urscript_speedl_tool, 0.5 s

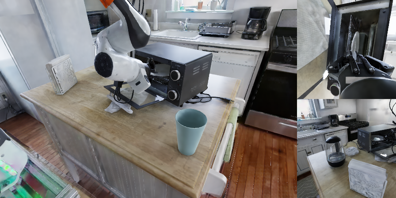R 18 299 698, 45 44 78, 23 -90 37, 16. Camera 415, -2 53 85, 100 4 0

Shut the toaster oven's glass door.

speedl(in_tool([-0.004, -0.034, -0.112, 0.03, 0.00, 0.00]), a=5)
rq_move(203)
